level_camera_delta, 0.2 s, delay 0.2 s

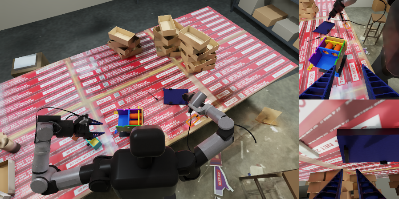R 274 1148 795, -1 78 63, -100 -3 2, 31. L -290 900 404, 84 48 24, 29 -3 -96, 58. Camera 1220, -2 83 55, 100 3 0

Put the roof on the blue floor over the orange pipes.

R507501505501502497499 L500500500500500500501
